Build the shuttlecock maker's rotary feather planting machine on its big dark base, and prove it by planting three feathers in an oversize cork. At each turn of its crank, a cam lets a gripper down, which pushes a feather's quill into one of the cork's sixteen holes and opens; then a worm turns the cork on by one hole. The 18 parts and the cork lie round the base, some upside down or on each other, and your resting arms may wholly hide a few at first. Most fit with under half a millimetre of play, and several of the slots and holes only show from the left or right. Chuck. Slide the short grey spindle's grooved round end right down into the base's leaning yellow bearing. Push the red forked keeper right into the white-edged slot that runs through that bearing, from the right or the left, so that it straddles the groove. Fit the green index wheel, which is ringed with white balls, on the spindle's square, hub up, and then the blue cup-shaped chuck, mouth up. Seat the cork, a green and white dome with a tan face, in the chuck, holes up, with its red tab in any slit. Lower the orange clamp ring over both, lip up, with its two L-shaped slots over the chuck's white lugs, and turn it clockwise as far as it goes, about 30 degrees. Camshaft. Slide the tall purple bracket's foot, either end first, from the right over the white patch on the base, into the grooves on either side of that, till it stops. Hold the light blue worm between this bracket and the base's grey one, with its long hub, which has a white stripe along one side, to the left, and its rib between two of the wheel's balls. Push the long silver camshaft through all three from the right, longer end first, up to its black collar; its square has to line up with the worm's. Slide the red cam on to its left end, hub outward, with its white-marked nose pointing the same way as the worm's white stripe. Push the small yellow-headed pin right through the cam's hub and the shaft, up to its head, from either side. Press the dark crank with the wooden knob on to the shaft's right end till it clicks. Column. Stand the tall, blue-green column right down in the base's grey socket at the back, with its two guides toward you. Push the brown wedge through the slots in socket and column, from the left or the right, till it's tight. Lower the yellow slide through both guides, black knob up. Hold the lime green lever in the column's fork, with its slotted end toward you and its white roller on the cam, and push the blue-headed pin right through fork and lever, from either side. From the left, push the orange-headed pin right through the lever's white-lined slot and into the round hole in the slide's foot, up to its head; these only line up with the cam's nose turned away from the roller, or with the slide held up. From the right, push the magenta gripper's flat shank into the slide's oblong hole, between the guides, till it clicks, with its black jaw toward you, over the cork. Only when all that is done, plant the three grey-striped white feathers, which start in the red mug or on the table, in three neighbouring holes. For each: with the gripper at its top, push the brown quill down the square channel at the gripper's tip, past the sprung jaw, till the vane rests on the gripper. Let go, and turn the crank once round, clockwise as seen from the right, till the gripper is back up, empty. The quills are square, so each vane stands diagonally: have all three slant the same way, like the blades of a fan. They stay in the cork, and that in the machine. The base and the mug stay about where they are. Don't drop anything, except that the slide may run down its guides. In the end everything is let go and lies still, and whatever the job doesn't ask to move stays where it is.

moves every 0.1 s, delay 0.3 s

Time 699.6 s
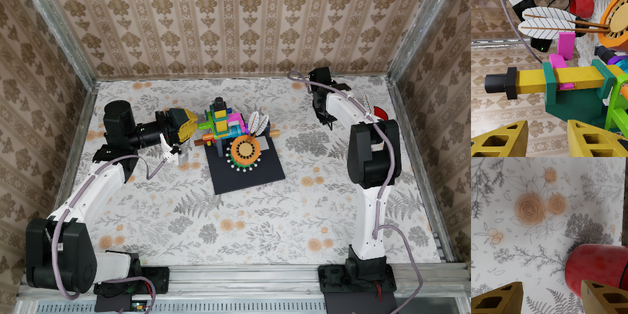C560 R581723419550578538584445502041 L471670374590515541486599494026

R516463504522522482500
R515463503523521482500
R514463504524520481500
R513462505526519481500
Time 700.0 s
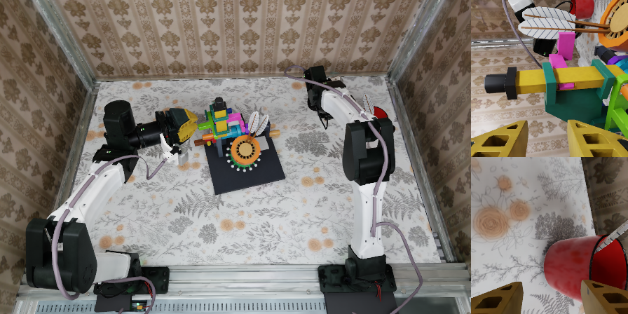C560 R586719421566567534575437478041 L471670374590515541486599494026

R511464507526518481500
R510465507526516482500
R507468506523512485500
R506472504518509487500
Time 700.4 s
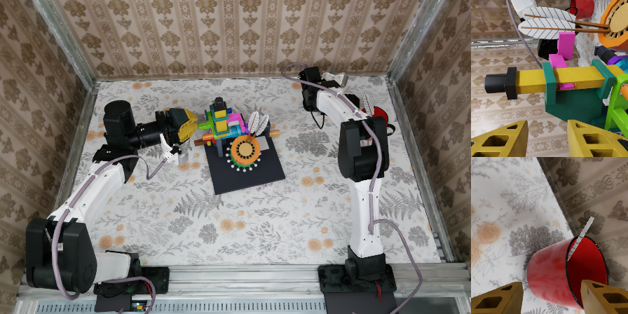C560 R590715422580551532560434456041 L471670374590515541486599494026

R505475504515507489500
R506480506514507490500
R505481507514506491500
R504478506513505492500
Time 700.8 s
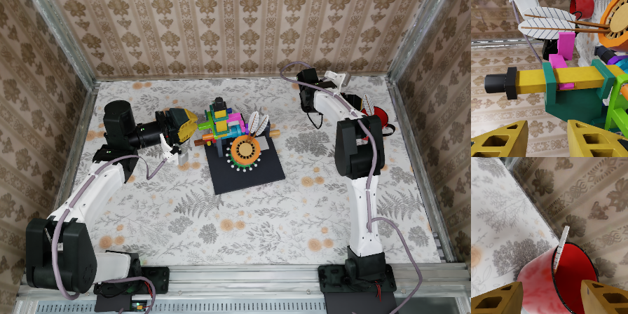C560 R593713423587540529549434443041 L471670374590515541486599494026

R503475505512504493500
R502474505512503494500
R502475505511503495500
R501476504511503495500
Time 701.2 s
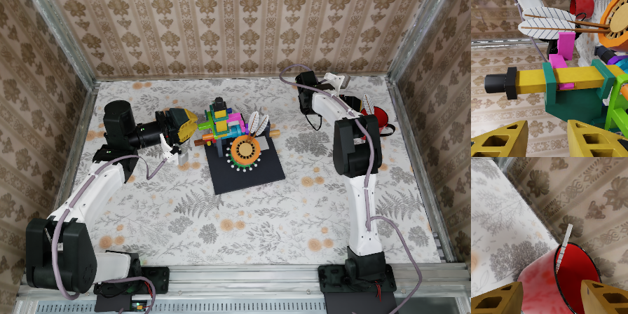C560 R594714423589536527545433440041 L471670374590515541486599494026

R501477503509503495500
R501481502507502496500
R501487501505501498500
R500493500
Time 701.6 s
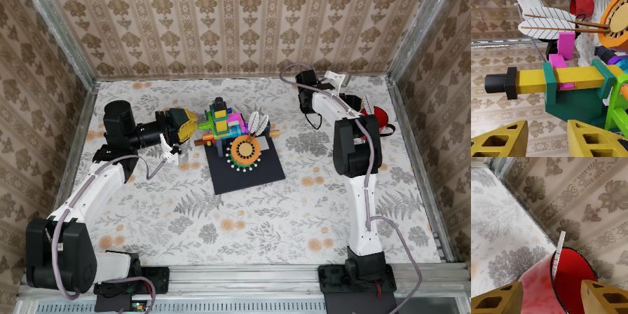C560 R594712424591532528542435437041 L471670374590515541486599494026

R500495499
R500496499
R500497499
R500497498
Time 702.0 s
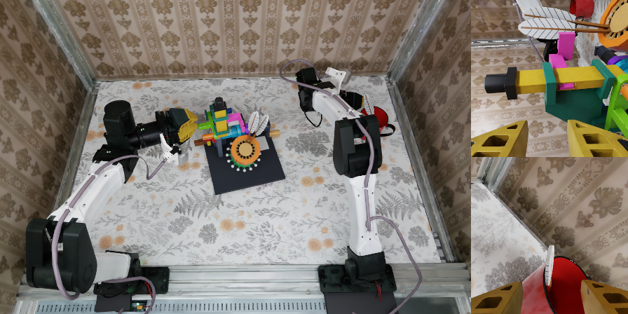C560 R594709425592528528539438433041 L471670374590515541486599494026

R500497498
R500497498
R500497499
R499498499
hold
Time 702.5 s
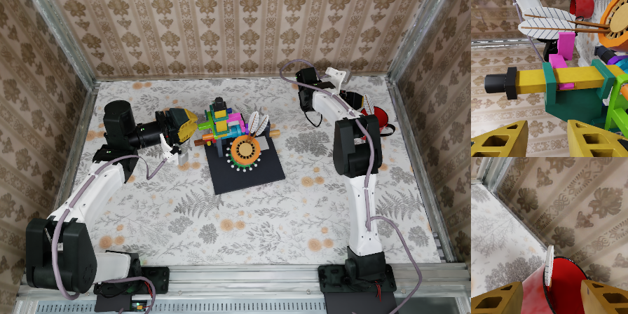C560 R594709425592528528539438432041 L471670374590515541486599494026

hold
R499502500
R499502500
hold
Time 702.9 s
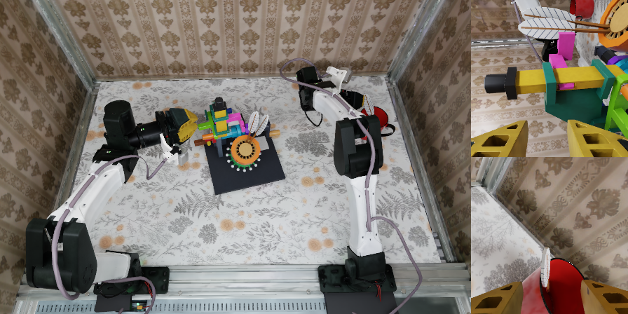C560 R594708424592528528540438432041 L471670374590515541486599494026

R499502500
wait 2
R506502506
R511502511500498501500
R513502514502498501500
R515504512
R517502509
R516501507503500501500
R513499506
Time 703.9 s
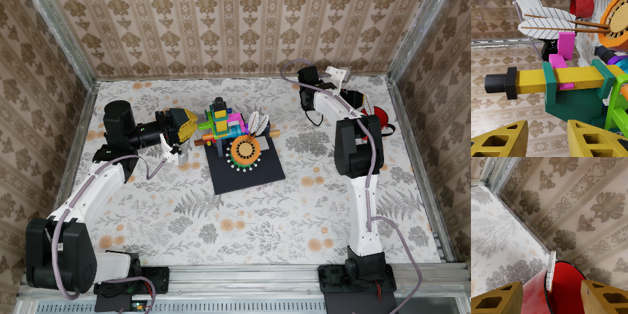C560 R595709426591528530541437434041 L471670374590515541486599494026

R511498506503500501500
R511498505
R511499504
R511500503503501501500
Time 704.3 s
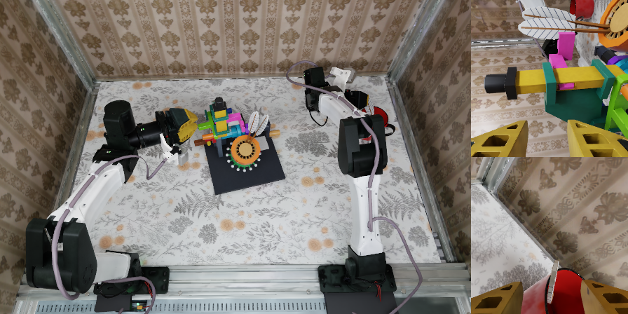C560 R599711427591528529541436435041 L471670374590515541486599494026

R509499503503501501495
R507497504503501501495
R505498504503501501494
R505498504503500501495
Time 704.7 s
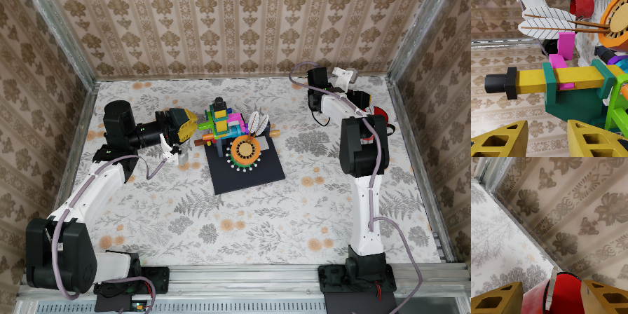C560 R601711427591528529540436435040 L471670374590515541486599494026

R505498504503500501500
R505498504503500501500
R504498502503501501500
R502499502
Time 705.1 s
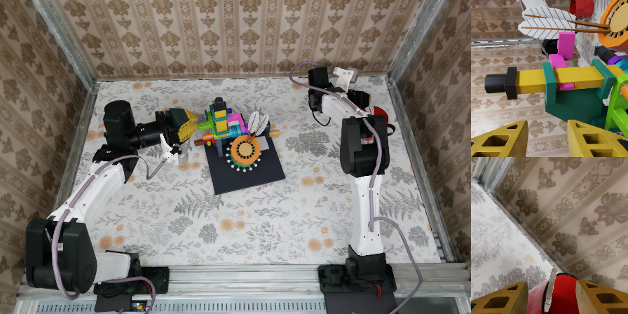C560 R602711427591528529540436435033 L471670374590515541486599494026

hold
R499499501
hold
hold
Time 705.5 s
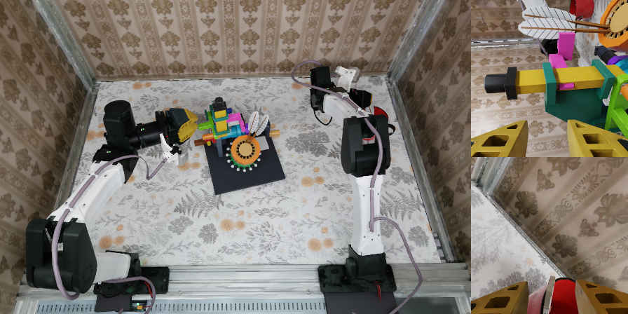C560 R603711428592528529540437434032 L471670374590515541486599494026

hold
R499498501
R499499501
hold
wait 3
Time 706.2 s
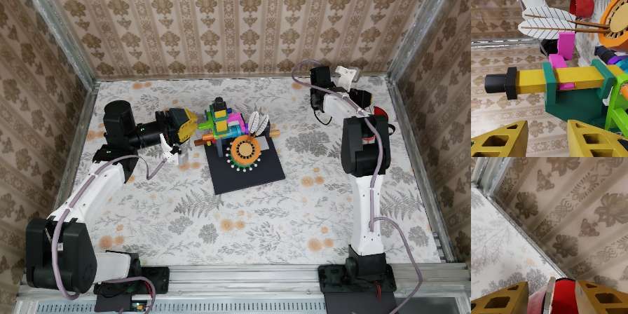C560 R603711428591528529540438433032 L471670374590515541486599494026

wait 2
R500499500
R500497501
R500498500499500500467
R500500499498500499467
R500503498497500499488
R501503498
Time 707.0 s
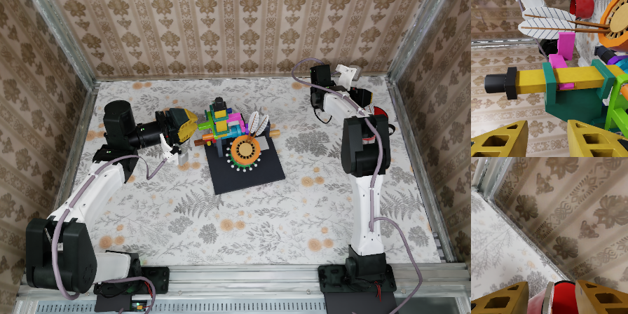C560 R603709429591528530540439432022 L471670374590515541486599494026

R501503498
R501503498
R500503498
R500503498
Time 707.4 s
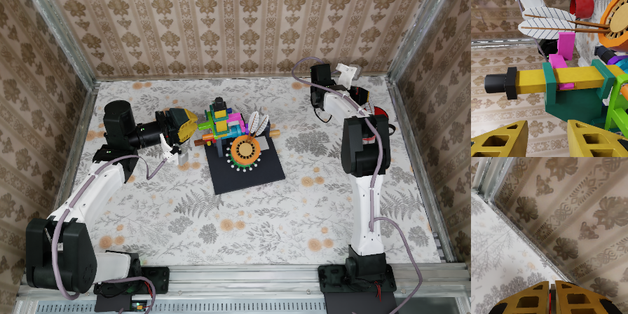C560 R603709429591528530541439432002 L471670374590515541486599494026

R500503498
R501502498
R501502499
R501502499
R500502499
R500502499
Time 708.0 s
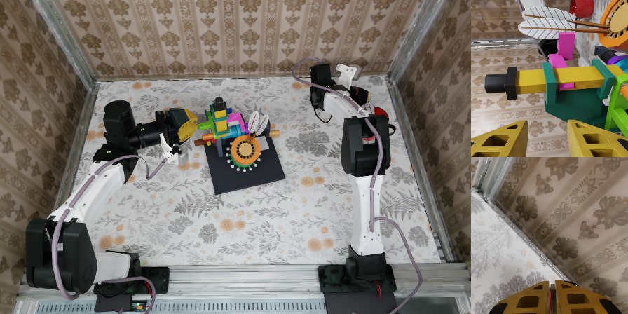C560 R603709429591528529541439432002 L471670374590515541486599494026

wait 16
R497493498499500500498
R494485498497500500498
R492477499
R491469502
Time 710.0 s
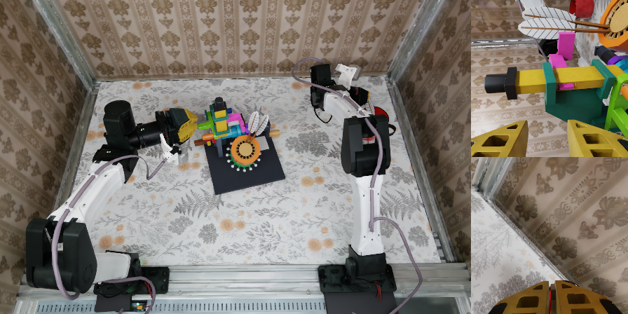C560 R603709429591528529540438433002 L471670374590515541486599494026

R489466503501500500498
R488467502500500500498
R485460504500499502498
R484456505501498503498
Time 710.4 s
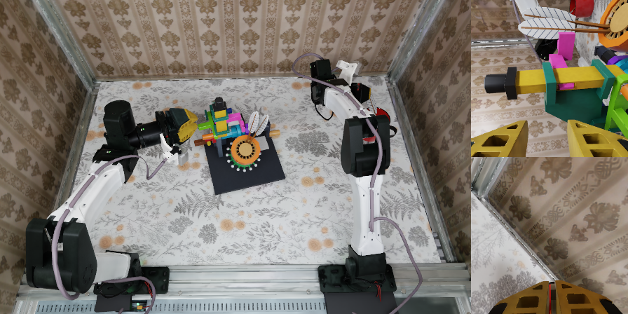C560 R602704428592528527539434436002 L471670374590515541486599494026

R480451503502495506498
R476449499503492508498
R471449494505488512498
R467447491507485516498
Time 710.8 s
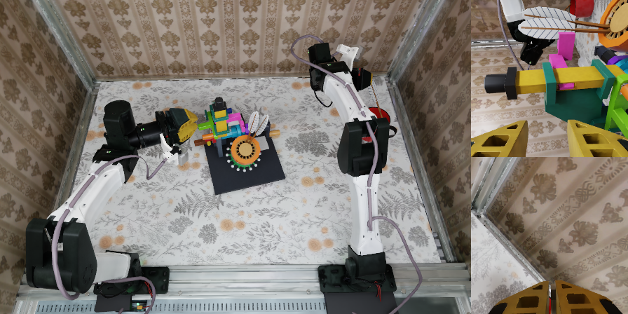C560 R599688430592527529540436435002 L471670374590515541486599494026

R462439484508482520498
R460426479512480522498
R469437482511484518498
R468441479511483518498
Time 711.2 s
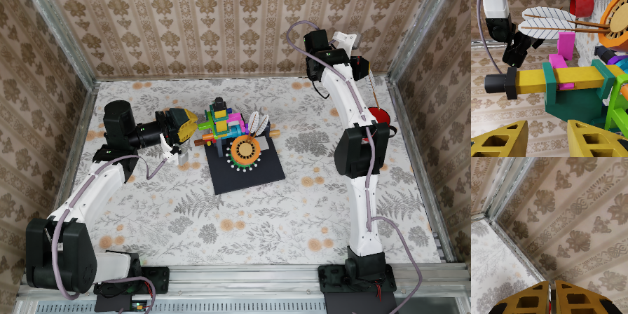C560 R592677429587533536549439438002 L471670374590515541486599494026

R465448478509480518498
R457450475508477520498
R452447470508474520498
R451448468508473520498
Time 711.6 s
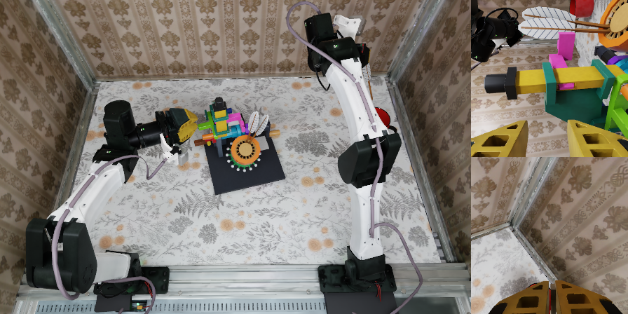C560 R584660423577540550564452441002 L471670374590515541486599494026

R452452467507472519498
R452459467505471518498
R451463467504471518498
R451467468503471517498
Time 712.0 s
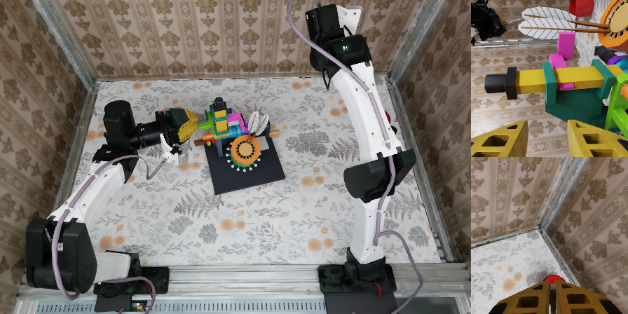C560 R572646415558547567581466453002 L471670374590515541486599494026

R453469468503471516498
R461471473504476514498
R462468471505476513498
R460467469505474513498
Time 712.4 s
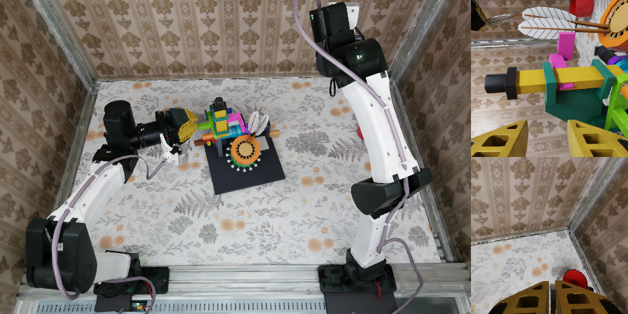C560 R560638406536552578593476472002 L471670374590515541486599494026

R464471472505477512498
R462469469505475513498
R460467467505474513498
R464472471505476512498
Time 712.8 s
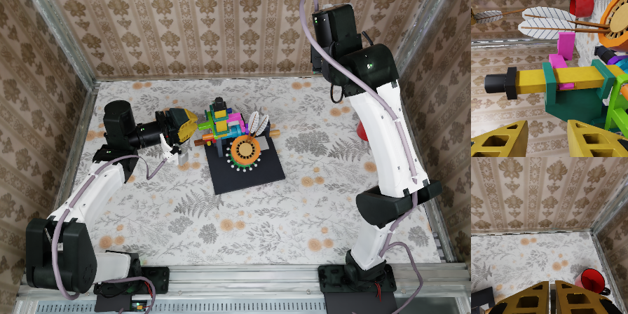C560 R551633399518554582598483490002 L471670374590515541486599494026

R462469469505474512498
R460466465506472513498
R465469469506476512498
R461467466507474512498
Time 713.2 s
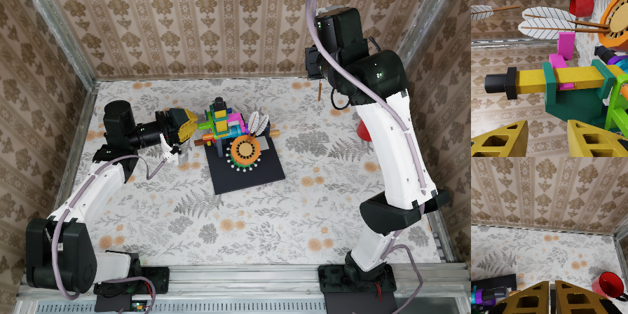C560 R543630392501555584599489507002 L471670374590515541486599494026

R459466464507472513498
R453467462507468512498
R450469462506466512498
R447473465506465511498
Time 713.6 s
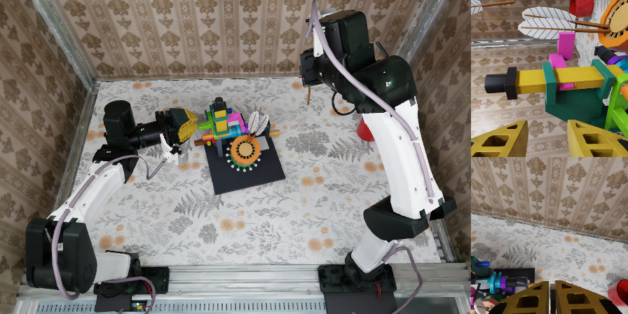C560 R535627386484554582597493524002 L471670374590515541486599494026

R445475467506464511498
R444476470507464511498
R442477474507463511498
R440482483508464511498
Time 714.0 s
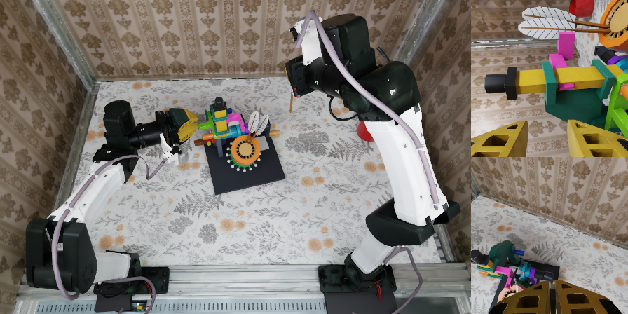C560 R523625378462554575588497547002 L471670374590515541486599494026

R438486492509465511498
R448488497508471511498
R455497504507476509498
R461501507506479509498
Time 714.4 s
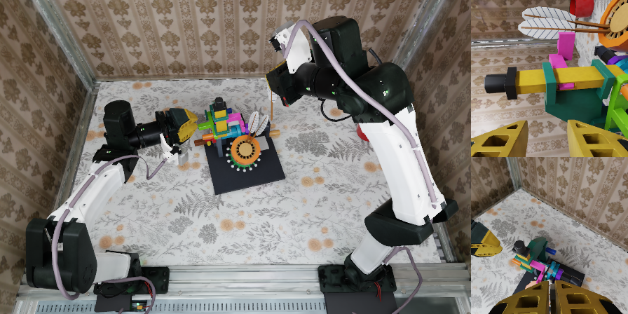C560 R511626372442553562573499568002 L471670374590515541486599494026

R465503510506481508498
R470497509506484509498
R477495508506487509498
R484493506506489510498
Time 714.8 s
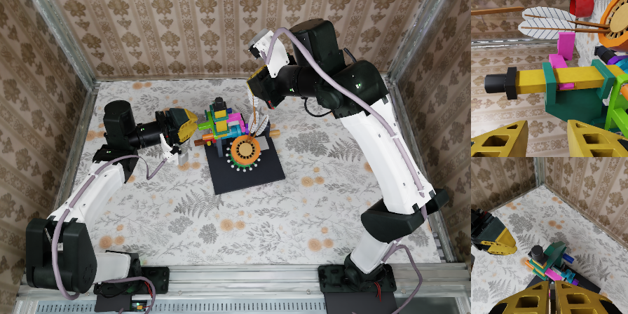C560 R501633375434555551561500579002 L471670374590515541486599494026

R488492505506490510498
R491487501507491510498
R492479497508492511498
R492474494508492511498
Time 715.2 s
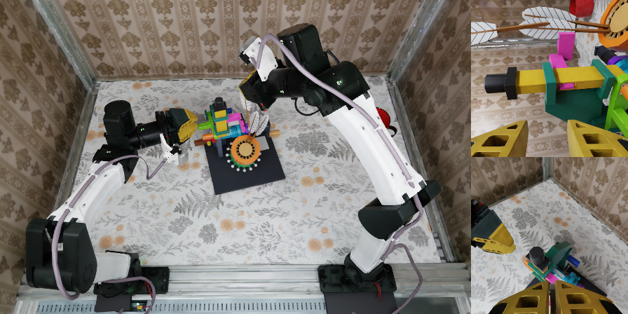C560 R498642379432557546557501582002 L471670374590515541486599494026

R494469492509492512498
R495467491509492512498
R496469491508493512498
R495469491508493511498
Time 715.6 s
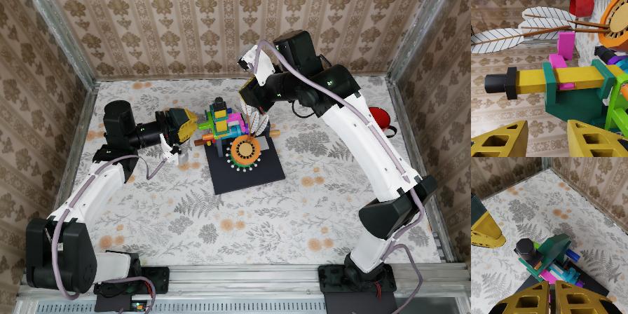C560 R498649381433560544557502582002 L471670374590515541486599494026

R493468491508492511498
R493466491508492511498
R493465491508492512498
R493465491508493512498
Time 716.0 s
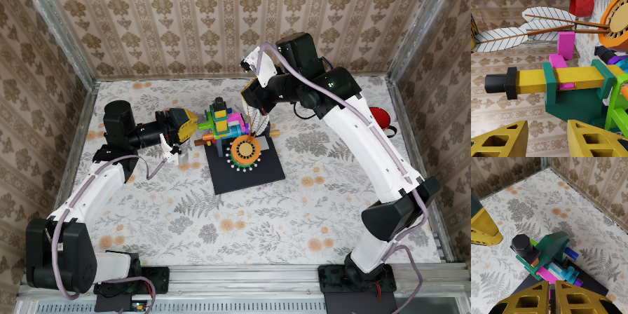C560 R499650381433560544557502582002 L471670374590515541486599494026

R492466491508493511498
R492465490508493511498
R493468491508493510498
R493474493506494509498
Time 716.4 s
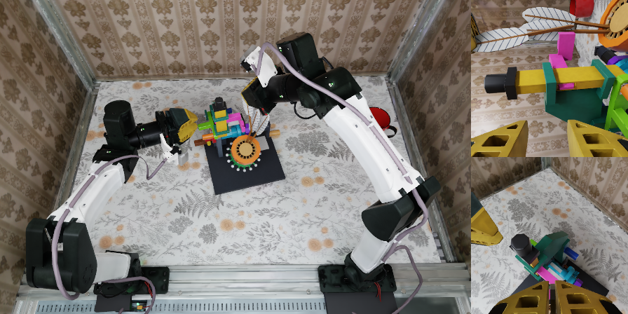C560 R499650381433559544556503583002 L471670374590515541486599494026

R494485496504495506498
R495496499501497503498
R497503500
R499506501
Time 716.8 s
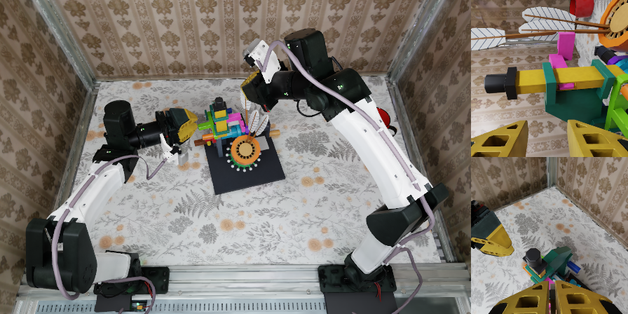C560 R498642379426550545553501585002 L471670374590515541486599494026

R499507501
R500506502
R500504502
R500504501
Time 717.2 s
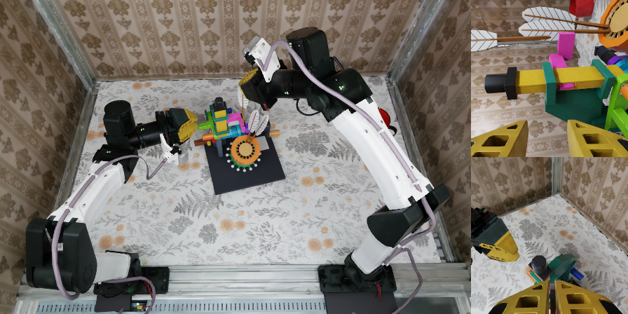C560 R497640379424548544550501586002 L471670374590515541486599494026

R500504501
R500504502
R500502501
R500502501
R500502501
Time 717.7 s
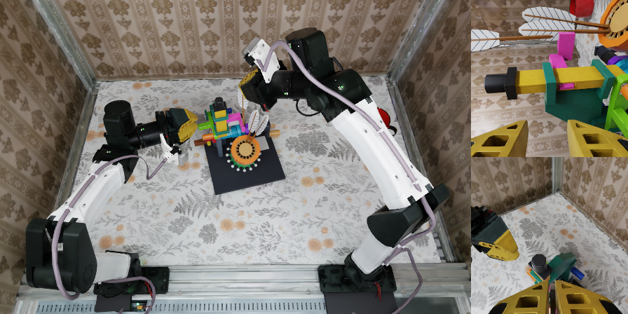C560 R497641379424548543550502586002 L471670374590515541486599494026

R500502501
R500502501
R500502501
R500502501
R500502500500499500498
R499502498501498501498
R499502499
R500500499
R501494499503499502498
R502495500503499502498
R503495499503499502498
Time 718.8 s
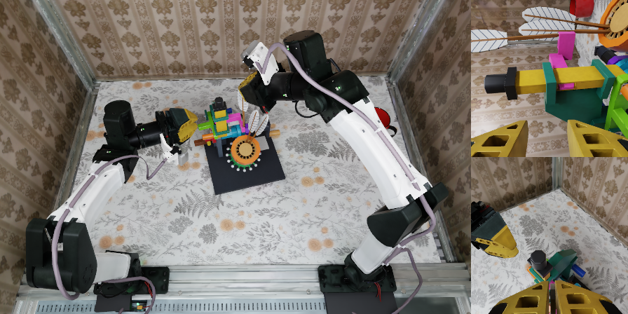C560 R497643379425550543550502586002 L471670374590515541486599494026

R503493498503499502498
R502492497503499502498
R502491496503498503498
R502491496503498503498
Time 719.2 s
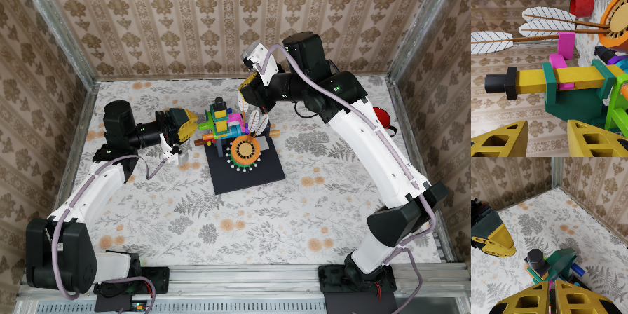C560 R497645380425551543551503586002 L471670374590515541486599494026

R502491496503499503498
R502488495504498503498
R502487495504498503498
R502486494504498503498
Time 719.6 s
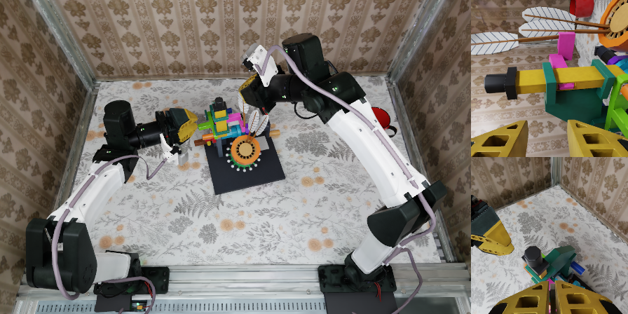C560 R497647380425551542551503586002 L471670374590515541486599494026

R502486494504498503498
R502486494504498503498
R502486495504498503498
R501487495503499502498
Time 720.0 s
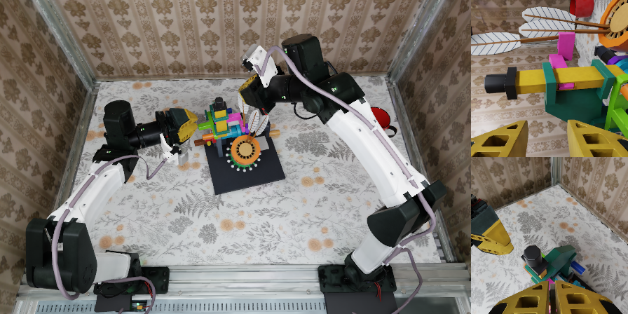C560 R497647380425551542551503586002 L471670374590515541486599494026

R500492497
R499498498
hold
hold
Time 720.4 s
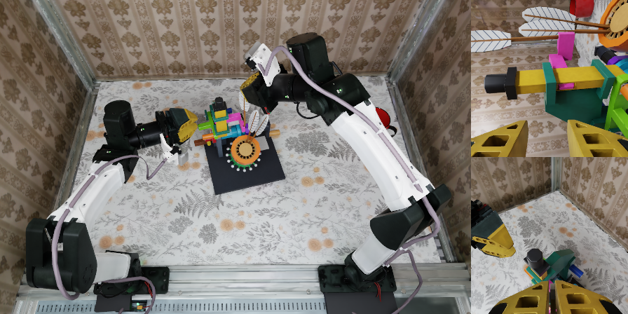C560 R498644379424548544550501586002 L471670374590515541486599494026

R497503499500499500508
R497505499
R497508499
R499511499
R499511499
R500509499499499500500
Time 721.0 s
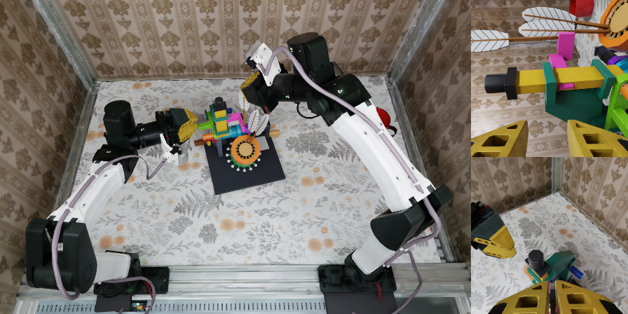C560 R498644379424548544550501587003 L471670374590515541486599494026

R500508499
R500508499
R500510498
R499512499
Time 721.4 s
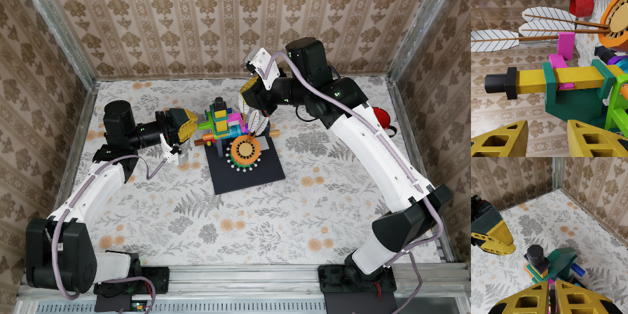C560 R497647379424548543550502587003 L471670374590515541486599494026

R499512499
R499514500
R499515500
R500513500
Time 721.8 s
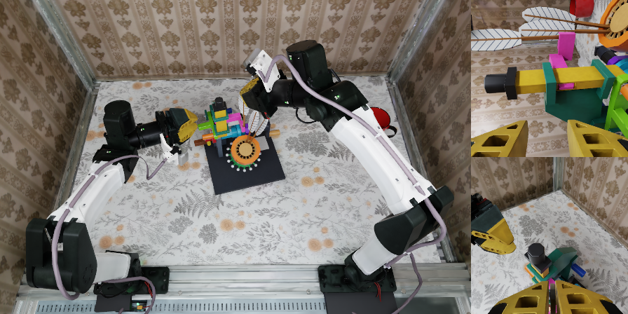C560 R498648379423547543549501587003 L471670374590515541486599494026

R500513499
R500513499
R499511499
R499512499
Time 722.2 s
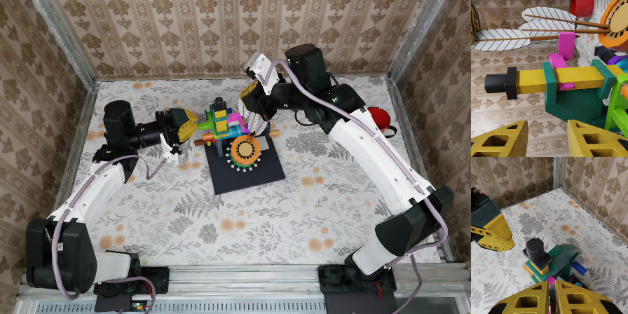C560 R497650379423548543549501587003 L471670374590515541486599494026

R500514499
R500513500
R500513500
R500514500
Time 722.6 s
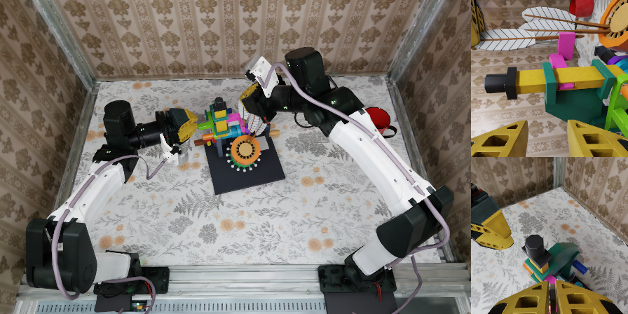C560 R497652379423548543549501587003 L471670374590515541486599494026

R500513499
R500513499
R499513499
R500512499
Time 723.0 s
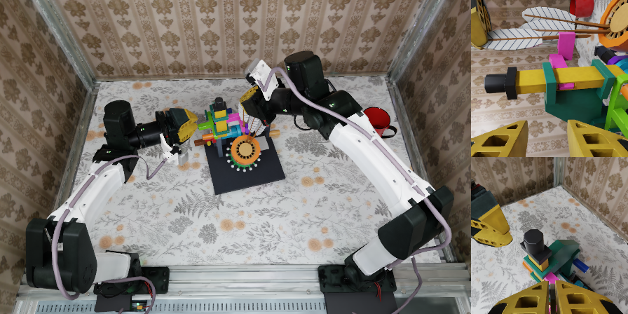C560 R497655379423548542549501587003 L471670374590515541486599494026

R500514500
R500514500
R500512499
R500512499
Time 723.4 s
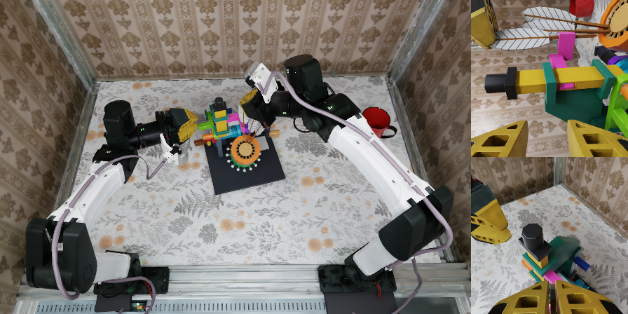C560 R497657379423548542549501587003 L471670374590515541486599494026

R500513500
R500512499
R500513499497501498500
R501514499496501498500
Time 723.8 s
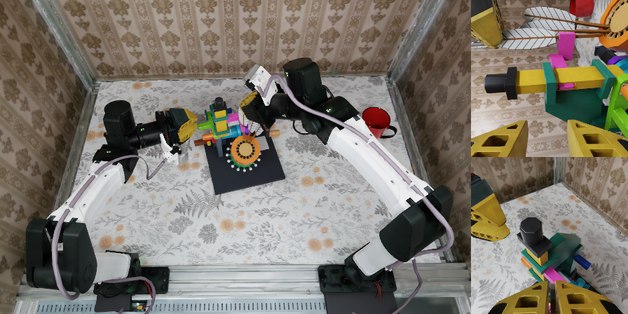C560 R497659379423548542549501587003 L471670374590515541486599494026

R502517499495501497500
R503520498494501496500
R502520498494501496500
R503523498494501495500
R504525497493502495500
R504528497492502494500
R505531496491502493500
R505531497490502493500
R505531497490502493500
